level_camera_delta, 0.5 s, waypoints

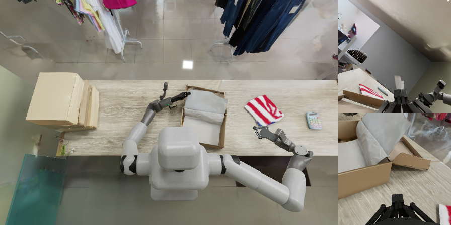R 534 1028 270, -71 32 62, 58 -22 78, 0. L 136 1020 508, 89 -41 22, -13 -67 -73, 1. Camera 1222, 0 94 34, 100 0 0

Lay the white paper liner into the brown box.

R501500500500499500501 L501512510497500500499
